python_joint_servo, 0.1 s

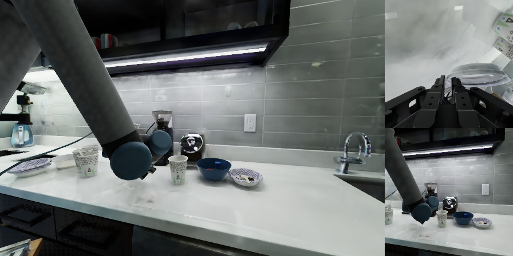R joints -180 -64 131 -148 -34 135, 414 341 65, -9 83 -56, -61 39 69, 10. Camera 307 -313 310, 52 85 -10, 85 -52 0
arm.servo_j([-3.135, -1.114, 2.287, -2.586, -0.598, 2.359])
arm.gripper.move(0.010)

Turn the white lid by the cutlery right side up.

arm.servo_j([-3.178, -1.138, 2.224, -2.146, -0.540, 2.711])
arm.gripper.move(0.000)
